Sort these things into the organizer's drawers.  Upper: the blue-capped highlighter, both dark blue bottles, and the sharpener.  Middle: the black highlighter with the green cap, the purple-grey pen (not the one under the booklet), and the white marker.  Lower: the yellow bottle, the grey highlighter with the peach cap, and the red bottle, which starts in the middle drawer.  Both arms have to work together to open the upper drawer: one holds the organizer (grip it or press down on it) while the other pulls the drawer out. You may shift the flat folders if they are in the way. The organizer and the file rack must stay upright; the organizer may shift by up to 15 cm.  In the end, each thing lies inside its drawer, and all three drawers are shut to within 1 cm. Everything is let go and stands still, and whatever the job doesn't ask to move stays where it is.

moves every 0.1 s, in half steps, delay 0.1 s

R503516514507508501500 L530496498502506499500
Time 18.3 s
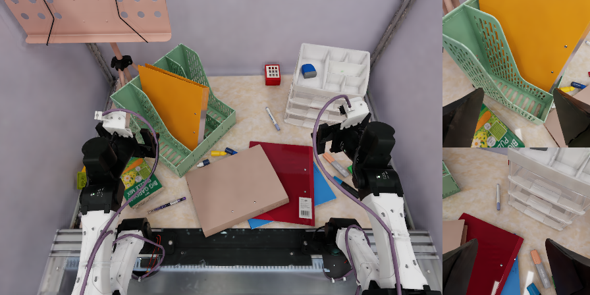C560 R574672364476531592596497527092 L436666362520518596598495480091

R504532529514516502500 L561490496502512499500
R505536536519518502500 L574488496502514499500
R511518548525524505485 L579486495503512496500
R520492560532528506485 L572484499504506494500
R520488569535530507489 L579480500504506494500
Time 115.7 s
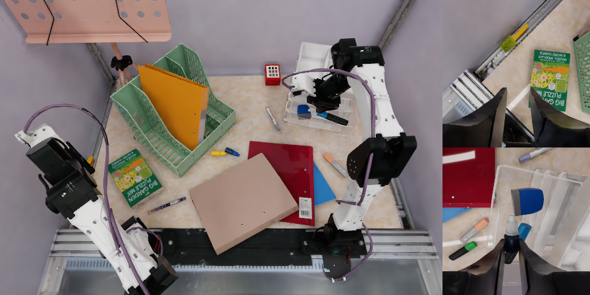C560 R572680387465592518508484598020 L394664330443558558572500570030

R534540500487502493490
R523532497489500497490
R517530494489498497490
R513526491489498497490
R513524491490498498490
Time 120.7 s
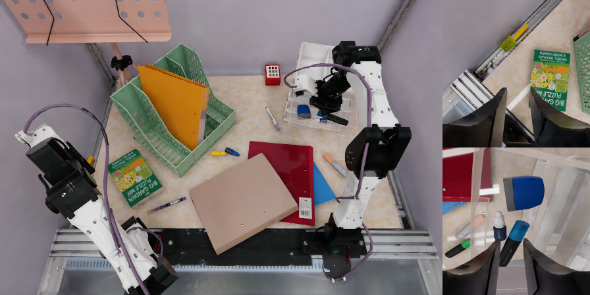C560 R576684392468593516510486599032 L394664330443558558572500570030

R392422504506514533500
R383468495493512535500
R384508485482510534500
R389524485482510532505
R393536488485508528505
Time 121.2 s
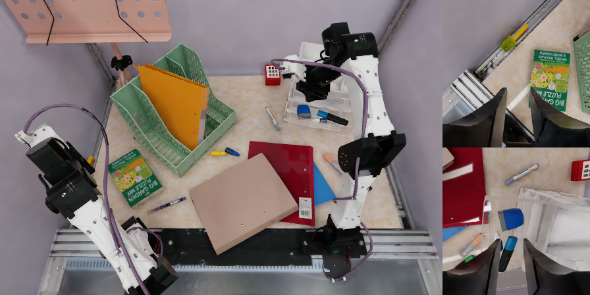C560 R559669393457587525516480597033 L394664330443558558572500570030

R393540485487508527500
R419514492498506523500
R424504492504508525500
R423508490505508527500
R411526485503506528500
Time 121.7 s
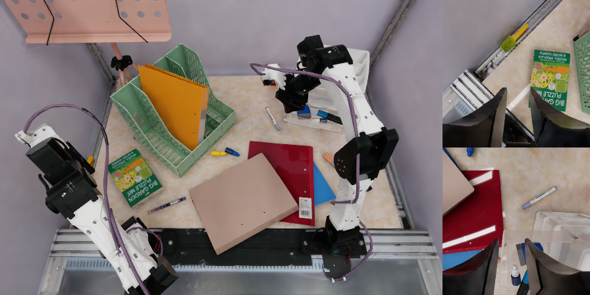C560 R545679389451585519520490597037 L394664330443558558572500570030

R423518490501502524500
R424524496504504525506
R426526500505506527506
R417542491501506529505
R427524493502502526500
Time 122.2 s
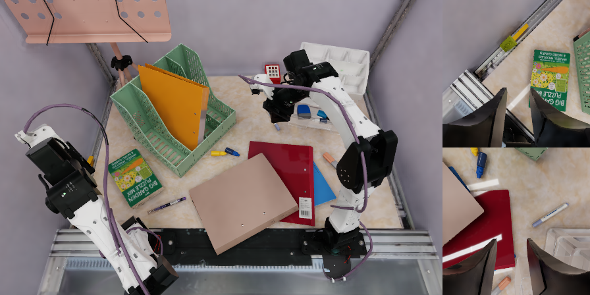C560 R535687386445582519523494597042 L394664330443558558572500570030

R425522498506502529500
R426524500507504530500
R418540493505504531500
R428524496505502527500
R426522500506502529500
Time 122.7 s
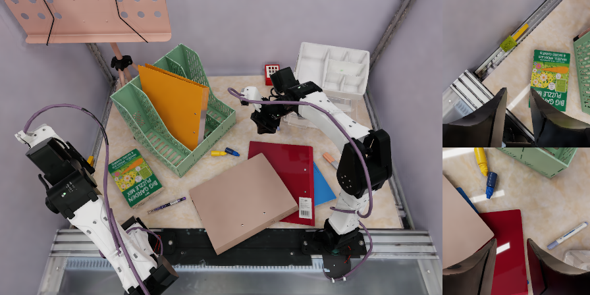C560 R524698383439577518525497597042 L394664330443558558572500570030

R425522503507502530500
R417540496503502532500
R431528493500500527500
R428530499500500527500
R427538502500500527500
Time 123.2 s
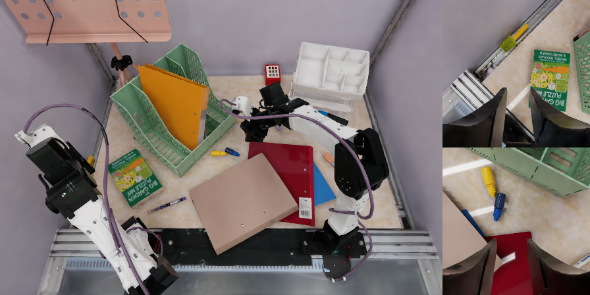C560 R514705382432570520527499596042 L394664330443558558572500570030

R426558496495500525500
R435562488493498522500
R444552493491498518500
R455538496495498516500
R458534497495498516500
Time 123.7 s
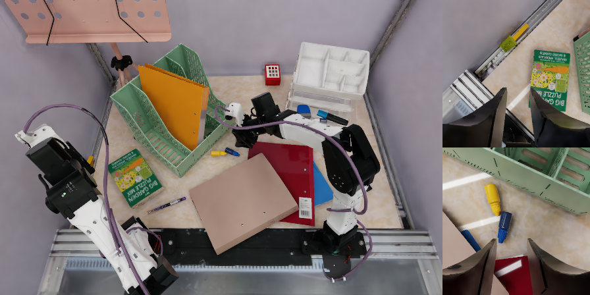C560 R506714381427565520528502596042 L394664330443558558572500570030

R463536490494498514500
R468536485492496511500
R472532485494496510500
R473528487494496510500
R475528486494496510500
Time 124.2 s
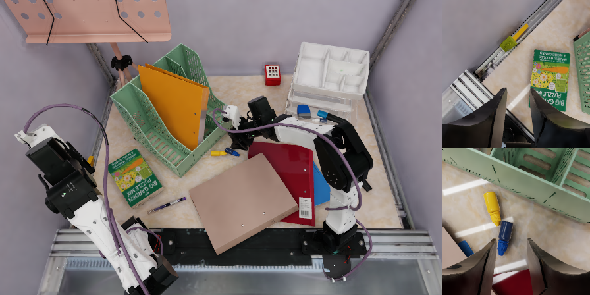C560 R502718382424562520529504596042 L394664330443558558572500570030

R474530484493496508500
R477530482492496506500
R480524483492496506500
R486520485494496505500
R486516487495496507500
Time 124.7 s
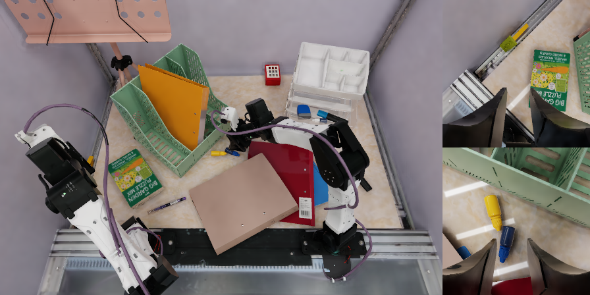C560 R500720381424562520529505596042 L394664330443558558572500570030

R488516486495496507500
R488516486494496505500
R490516485494496505500
R491510491
R495502494
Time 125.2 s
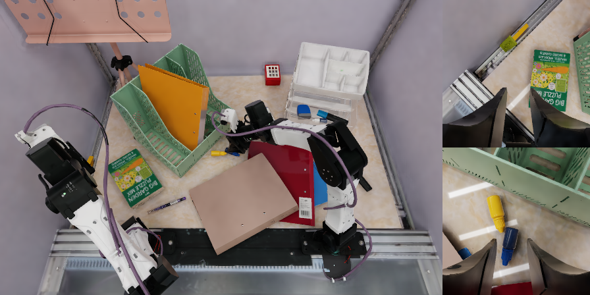C560 R499723380422561518528508596042 L394664330443558558572500570030

R497496499
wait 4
R500504500
R497510499496502497500
R495516498
R495520498495502496500
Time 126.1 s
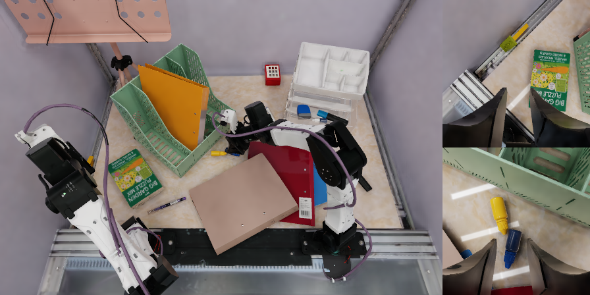C560 R498723379421559516527509596042 L394664330443558558572500570030

R496524500495502496500
R499518503
R500518504
R501516506498502496500
R501516506
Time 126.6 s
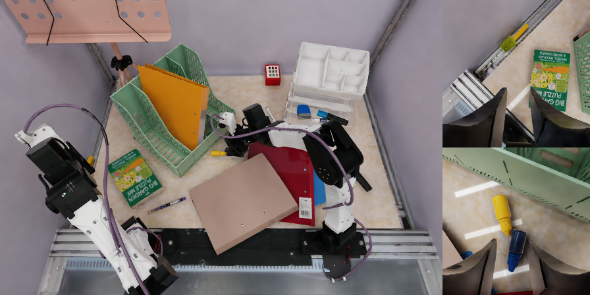C560 R497726378422561514527512596042 L394664330443558558572500570030

R500522504
R500520504497502495500
R500514504
R498516505
R498516505498502496500
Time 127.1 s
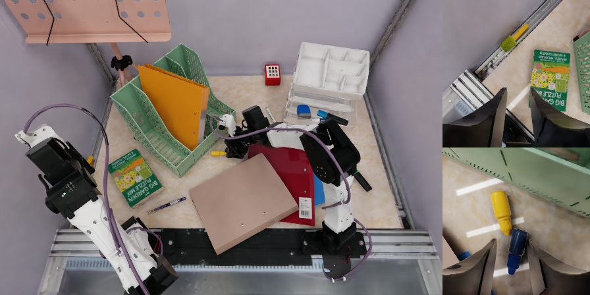C560 R498729378423562513527513595042 L394664330443558558572500570030

R499514507
R499512507
R500504509
R502504512501502497465
R504506516501504497465
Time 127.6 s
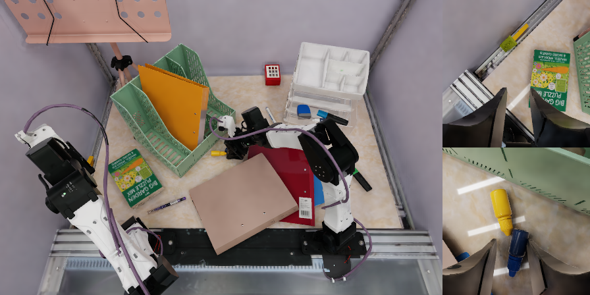C560 R498731377423563512527514595038 L394664330443558558572500570030

R504506516501504497474
R504504516501504497487
R504504516501504497487
R504504516501502497487
R504504516
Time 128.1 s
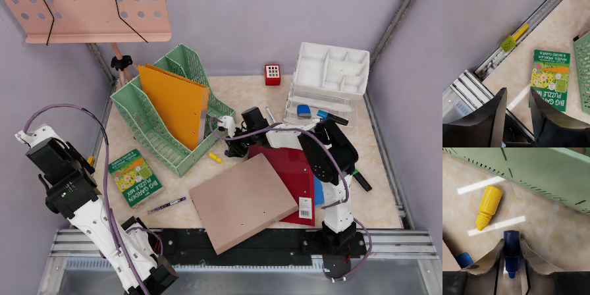C560 R498731377423563512527515595020 L394664330443558558572500570030

R504504516
R503504514
R505504509
R507504505
R508504503
R508504503
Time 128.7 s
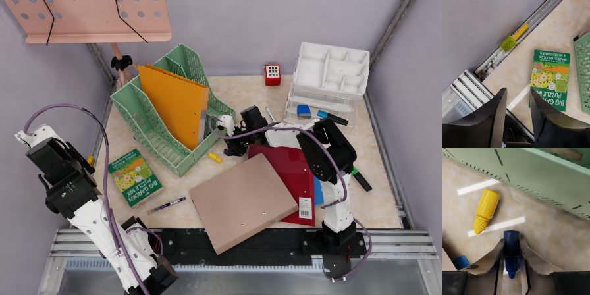C560 R497731378423562512526514595020 L394664330443558558572500570030

R508504503
R508504503
R506504504
R505504502
R505504502
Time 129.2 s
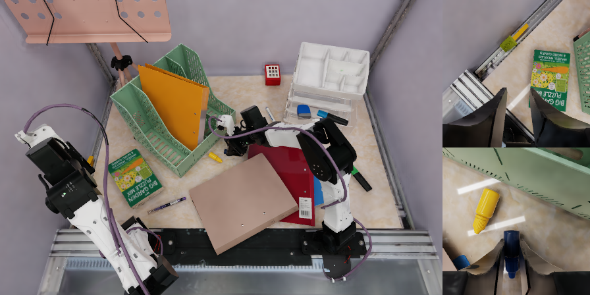C560 R497731378423563512526515595020 L394664330443558558572500570030

R504502500
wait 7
R503490501503502501490
R505480504504502503490
R504464507507502505490
R505448509510502506490
R503450505510502506490
R496452500509500509490
R487452497510498511490
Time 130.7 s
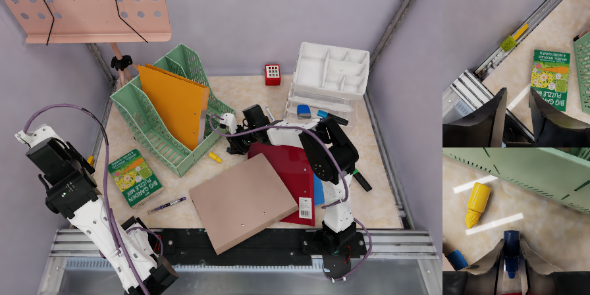C560 R500731380426565515530513594020 L394664330443558558572500570030

R483454498508496512490
R482452500509496513490
R481452498509494513490
R481454498509494513490
R481466498505494511490
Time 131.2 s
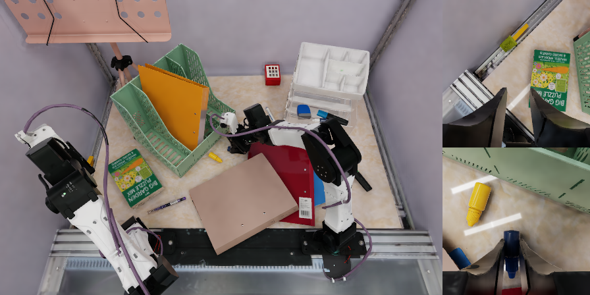C560 R500728380425564517531511595020 L394664330443558558572500570030

R483482498503496510490
R489496497498496505490
R494502496
R495504496
R496506497
